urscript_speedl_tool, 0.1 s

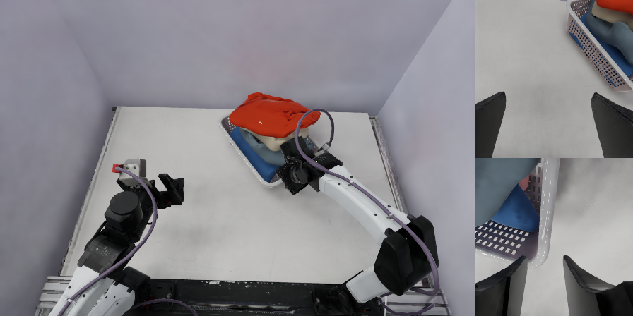R 159 788 417, 5 88 48, 59 37 -72, 37. L -192 683 355, 18 24 95, 94 -32 -9, 88. Camera 926, 1 84 54, 100 -1 0

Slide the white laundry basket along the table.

speedl(in_tool([-0.003, -0.008, 0.001, -0.04, 0.02, 0.06]), a=5) # right
rq_move(147) # right
speedl(in_tool([0.000, 0.000, 0.000, 0.00, 0.00, 0.00]), a=5) # left
rq_move(0) # left
